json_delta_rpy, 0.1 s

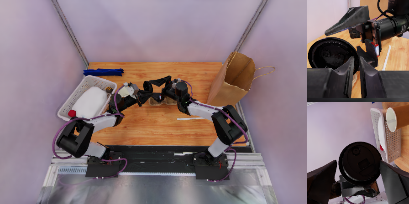R 350 36 233, 58 80 -13, -28 5 -96, 86. L 310 42 234, 49 -86 14, -87 -49 2, 11. Camera -172 12 954, 51 1 -86, 1 -100 -1

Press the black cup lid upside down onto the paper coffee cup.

{"right": {"position": {"x": -0.4, "y": 1.0, "z": 0.4}, "rotation": {"roll": 0.0, "pitch": 0.1, "yaw": 0.3}, "grip": 0.99}, "left": {"rotation": {"roll": 0.1, "pitch": 0.3, "yaw": 0.0}, "grip": 0.04}}
